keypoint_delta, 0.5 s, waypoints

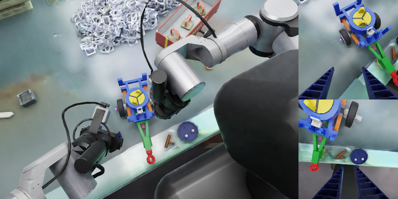R 80 756 230, 0 100 -1, 82 1 57, 27. L -135 765 177, 16 82 55, 96 0 -28, 65. Camera 918, 0 94 35, 100 0 0

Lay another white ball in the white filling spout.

R548536469500500511501499490 L500500500504500499496500501
